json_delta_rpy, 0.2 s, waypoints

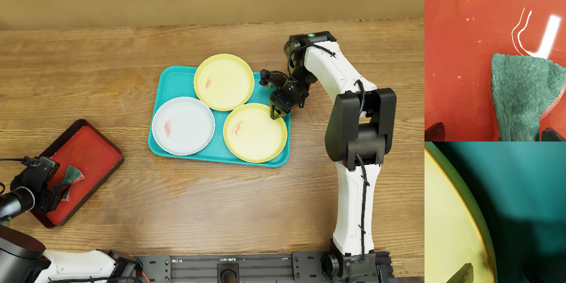R 414 -154 21, -25 25 -93, 60 -72 -36, 24. L 224 461 38, 52 -21 -82, -45 -89 -5, 58. Camera 66 35 788, 33 1 -94, -2 -100 -1

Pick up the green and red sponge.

{"right": {"position": {"x": -1.3, "y": 1.6, "z": -1.9}, "rotation": {"roll": 1.0, "pitch": 0.1, "yaw": -0.7}, "grip": 0.26}, "left": {"position": {"x": -3.1, "y": -13.8, "z": -15.0}, "rotation": {"roll": -2.6, "pitch": 1.9, "yaw": 0.0}}}
